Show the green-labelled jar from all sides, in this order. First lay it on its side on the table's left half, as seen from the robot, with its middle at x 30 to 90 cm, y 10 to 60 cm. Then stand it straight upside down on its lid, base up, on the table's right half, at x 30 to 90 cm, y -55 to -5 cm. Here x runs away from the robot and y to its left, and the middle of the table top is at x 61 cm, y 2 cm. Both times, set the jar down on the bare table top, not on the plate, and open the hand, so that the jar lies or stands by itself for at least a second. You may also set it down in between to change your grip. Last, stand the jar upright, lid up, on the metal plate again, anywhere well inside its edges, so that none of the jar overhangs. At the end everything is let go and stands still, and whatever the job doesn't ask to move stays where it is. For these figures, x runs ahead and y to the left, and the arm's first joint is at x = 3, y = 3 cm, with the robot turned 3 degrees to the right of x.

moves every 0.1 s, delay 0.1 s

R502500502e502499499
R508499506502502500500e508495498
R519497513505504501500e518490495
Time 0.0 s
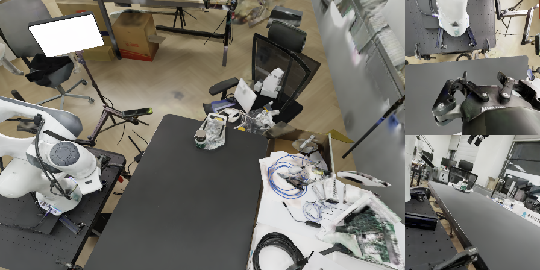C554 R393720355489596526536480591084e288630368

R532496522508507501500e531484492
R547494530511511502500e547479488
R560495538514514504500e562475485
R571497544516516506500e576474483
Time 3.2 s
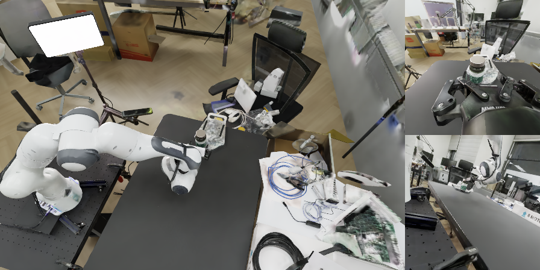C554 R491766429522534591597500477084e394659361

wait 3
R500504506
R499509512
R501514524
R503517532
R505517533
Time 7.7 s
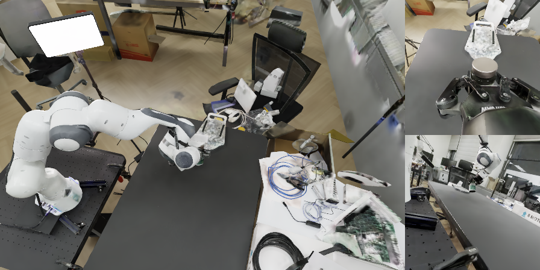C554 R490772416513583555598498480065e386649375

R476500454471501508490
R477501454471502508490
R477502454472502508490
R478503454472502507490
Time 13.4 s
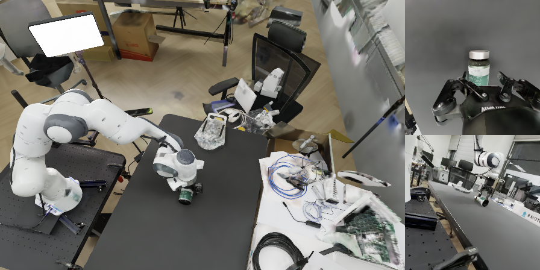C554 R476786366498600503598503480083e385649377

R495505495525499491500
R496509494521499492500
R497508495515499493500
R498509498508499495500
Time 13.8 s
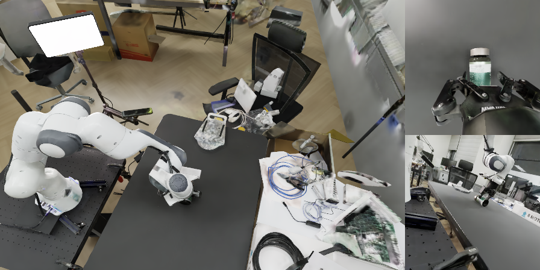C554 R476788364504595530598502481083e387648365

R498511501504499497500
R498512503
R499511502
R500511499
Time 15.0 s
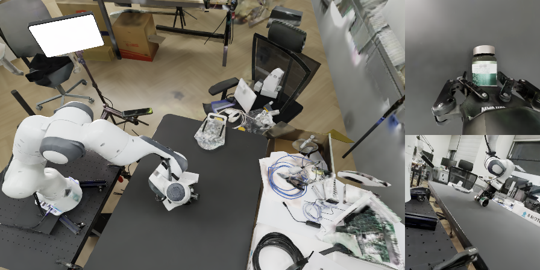C554 R474793366503594534598503482083e389651362

R505504494499501497500
R503503495
R502503496
R501501498
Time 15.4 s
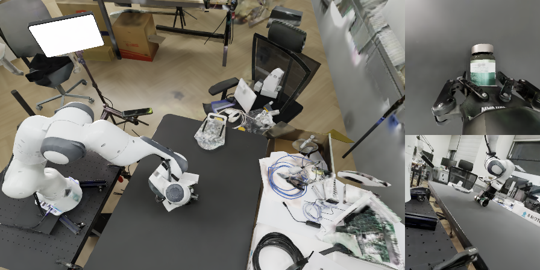C554 R475794365506594534598501481083e389651362

hold
hold
hold
hold
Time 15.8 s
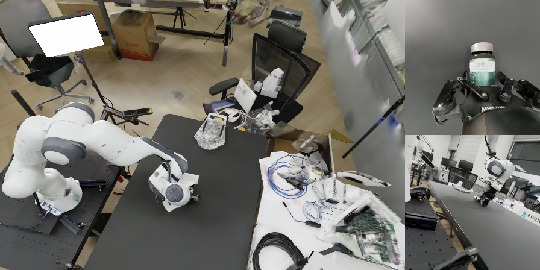C554 R475795364506594534598500481083e389651362

hold
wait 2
R499499501500499500460
R499499501500500500460
R499499500500500500460
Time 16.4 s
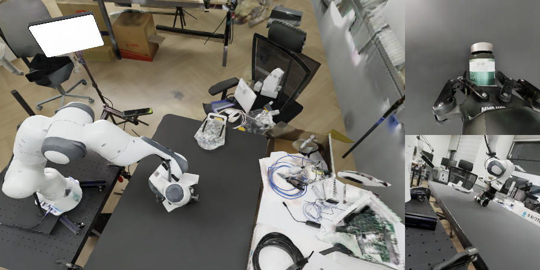C554 R475794364506594533598500481072e389651363

R499499500500500500468
R499499500500500500475
R499499500500500500475
R499492499500500500475
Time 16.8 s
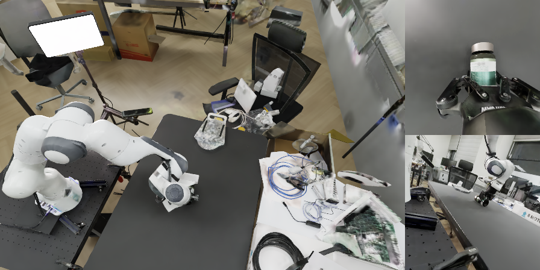C554 R475794364506594533598500481065e389651363

R498485498
R496472487491500502490
R492459477484500504490
R488457472478500505490
R483460472477501506490
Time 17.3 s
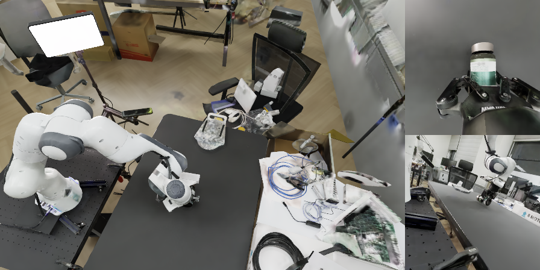C554 R477789358506597524598499482065e387649365

R479468471477502506490
R478476467476502507490
R478481464474502507490
R480483463473502507490
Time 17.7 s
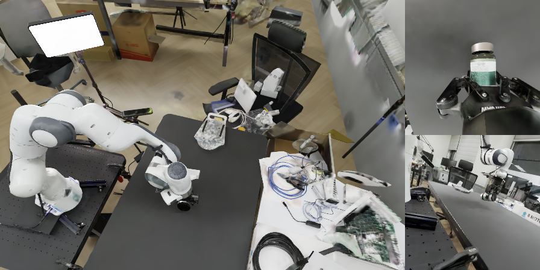C554 R474780349501600499599499483065e381644373

R481485464473502507490
R483487463472502506490
R485491461472502506490
R487493460471502506490
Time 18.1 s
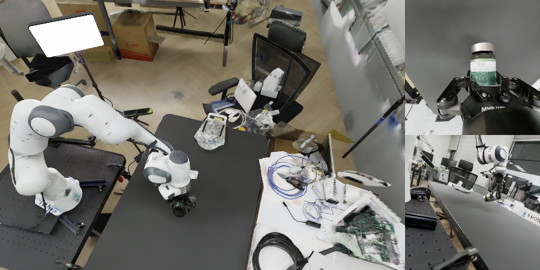C554 R469775337495595470598500483065e379645381

R488495459470501506490
R490495458469501506490
R492495457469501506490
R493495456468501505490
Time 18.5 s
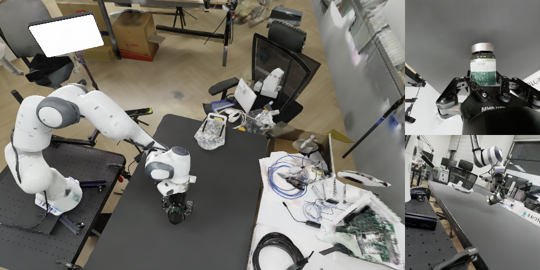C554 R465773328490585449598501482065e379649390

R495494455468500505490
R496494454468500505490
R497495454469500505490
R497496454470500505490
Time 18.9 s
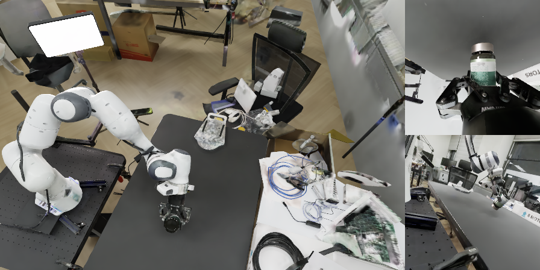C554 R461772315485566426598501481065e382660401

R497497455471499505490
R497498456473499505490
R498499460476499504490
R499501463479499504490
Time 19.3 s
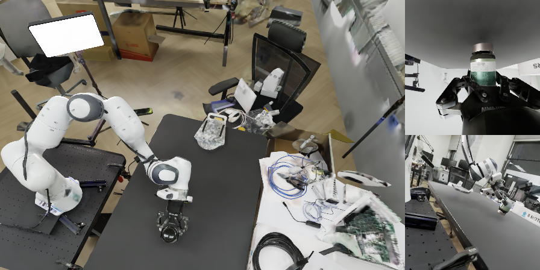C554 R459773303482547413598501481064e385673407

R500502469484499503490
R500504474489499502490
R501503481493499501490
R502504486496499501490
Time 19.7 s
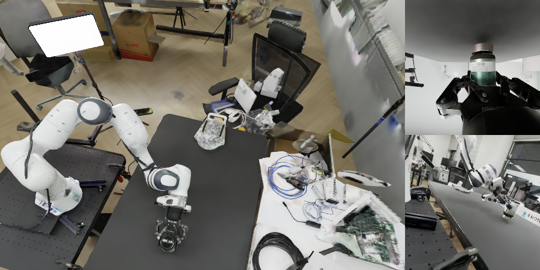C554 R457774297482537409598501481065e387681409

R503507488
R504509490
R504510491
R504512492
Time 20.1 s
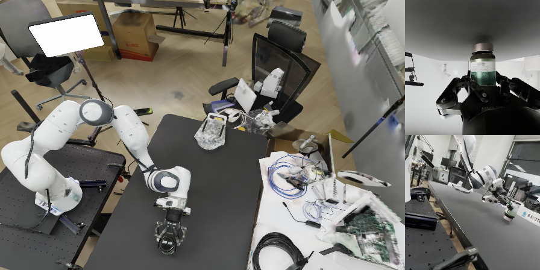C554 R457775295481535408598501480064e387684410

R504513493
R504515494
R503516495
R503516495
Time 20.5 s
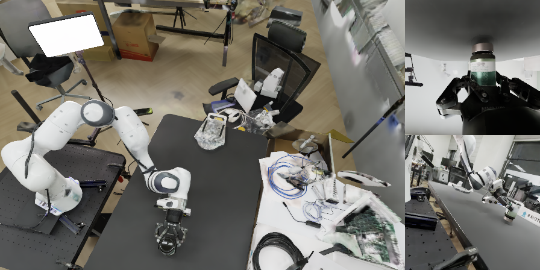C554 R457776295482534408598501481065e388685410

R503516495
R503514495
R503512495
R503511495
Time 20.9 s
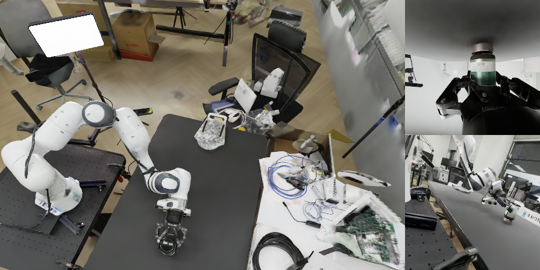C554 R457777295482534408598501481064e388686409

R502510495
R502508495
R502505496
R501504498
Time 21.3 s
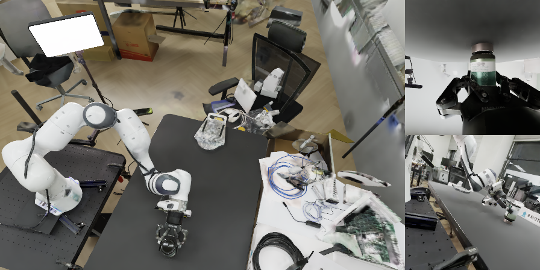C554 R458779293482534408598500481064e389687408

R500504500
R499504502
R499504502
R499504502
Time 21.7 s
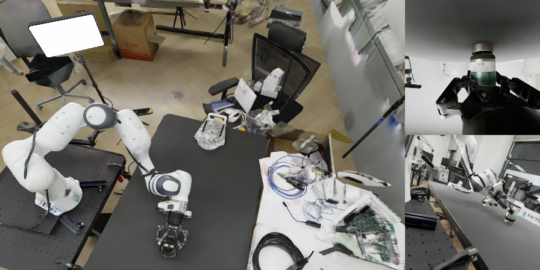C554 R458779293482533407598501481064e390687408

R499502501500500500519
R500499500500500500519
R500499500500500500519
R500498500500500500513
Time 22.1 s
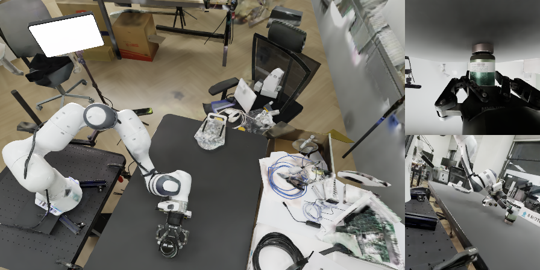C554 R458780293482534408598501481075e390687407

R500496500500500500505
R500496500
R500495500
R500495500
R500495500
R500495500
R499495499
R499496500
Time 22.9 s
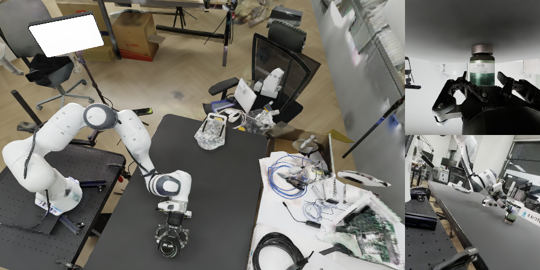C554 R459780293483534408598501482084e390687407

R499497501
R499498501
R498499502
R498499502
R498499502
R498499501
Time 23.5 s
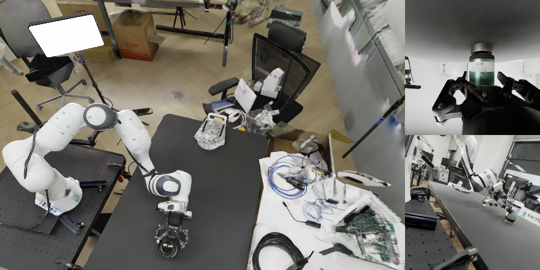C554 R459779293483534408598500482084e390687407

R498499501
R498499500
R497499500
R497499500
R497500500
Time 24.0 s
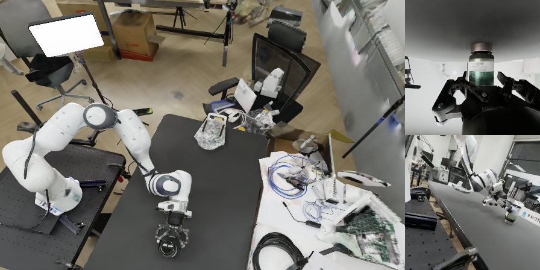C554 R459779293483534407598501482084e390687407

hold
hold
hold
hold
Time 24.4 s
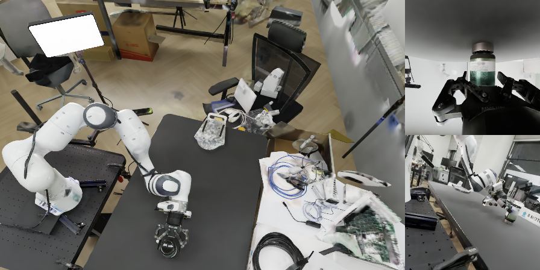C554 R458779293483534407598501482084e390687408

hold
R500500501500501500460
R500499501500501500460
R500500501500501500460
R501500501500500500468
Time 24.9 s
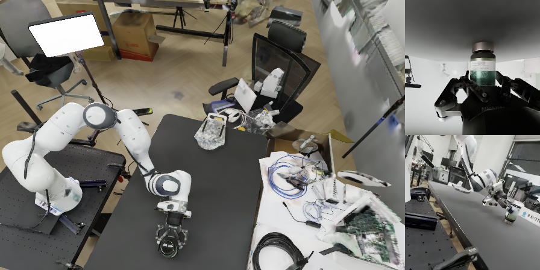C554 R458779293482533407598501481065e390687408

R501501500500500500475
R501501500500500500475
R502495504500500499475
R503489507
R507484521506500498490
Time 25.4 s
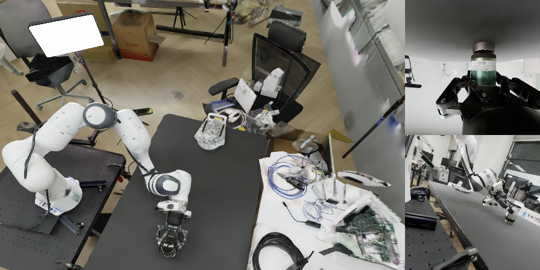C554 R458778293482534408598501481065e389686408

R510482532512500497490
R509484533513501498490
R507486535516501497490
R506491535518501497490
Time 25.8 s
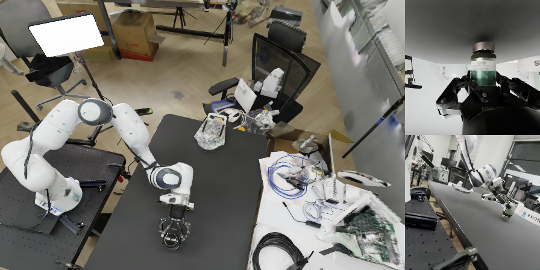C554 R463774303484543411598500482065e386678408

R506495536520501497490
R506499539522501497490
R507501541523501496490
R509503541524501496490
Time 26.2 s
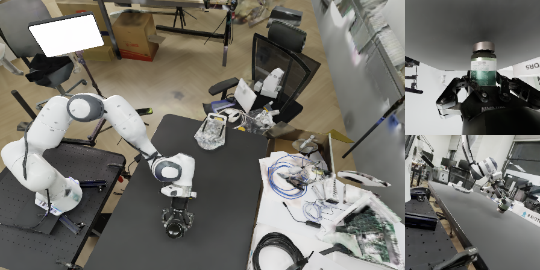C554 R465772312485557419598500482065e384669405

R510504540525500495490
R511504539526500495490
R512505538527500494490
R513505539528500493490
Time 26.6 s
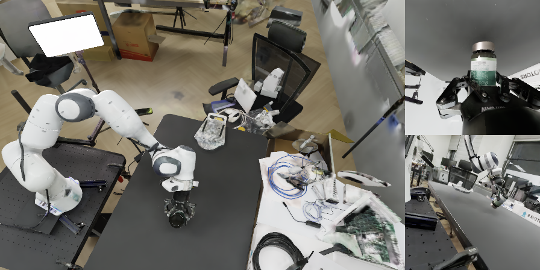C554 R468773324486574434598501481065e382659399

R514506539528500493490
R514506539527500493490
R514506538527500493490
R514506538526500493490
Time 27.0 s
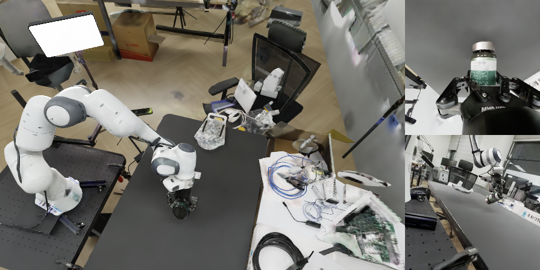C554 R471774337490590457598502481065e381651390

R514507537526500493490
R514508536525500493490
R514509535524501493490
R515509534523501493490
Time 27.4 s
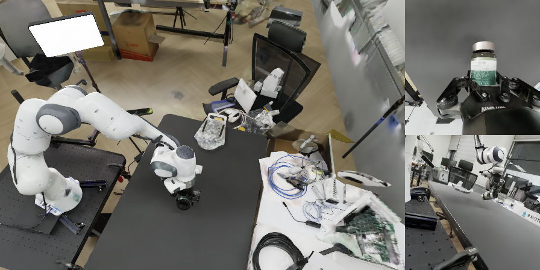C554 R475776351495599486598502482064e381646381

R515511533522501494490
R515512533521502494490
R517515534521502494490
R519518536521502494490
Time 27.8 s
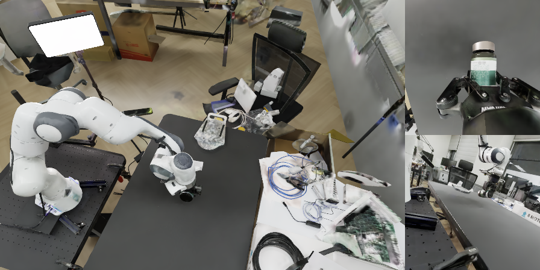C554 R478778364500600510599501483065e382645375

R517518529517502495490
R516521523514502496490
R516525519512503497490
R516530516509503498490
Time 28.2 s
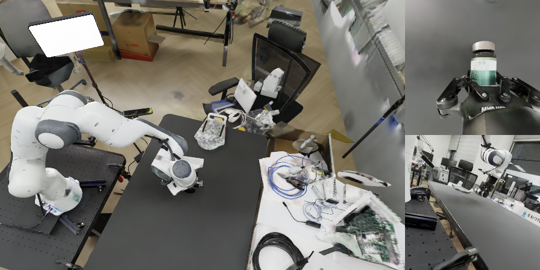C554 R480780375504596528599500484064e384647372

R515533512507503499490
R513529505503503499490
R512529501501504500490
R511528498500504500490
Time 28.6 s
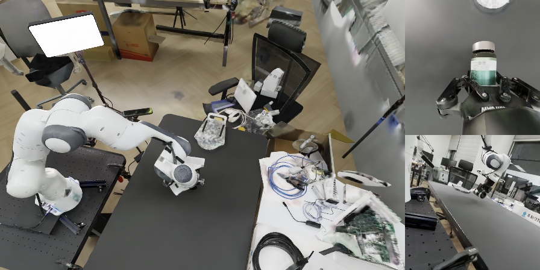C554 R482784380505594534599500484064e387650371

R510524496499504500490
R509524494499504500490
R508524493499504500490
R507524492499504500490
